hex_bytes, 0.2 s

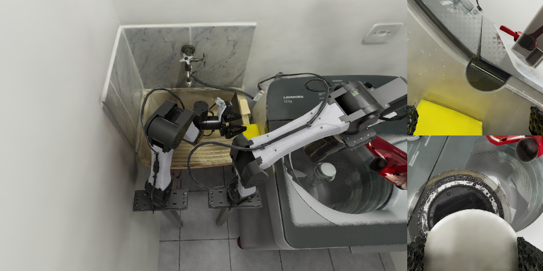R 416 545 308, 48 84 26, 39 6 -92, 71. L 162 767 466, 99 7 7, 9 -43 -90, 90. Camera 1088, 1 88 47, 100 -1 0

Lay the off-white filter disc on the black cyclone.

7EB7C48108067F68077358008008008008008000A8
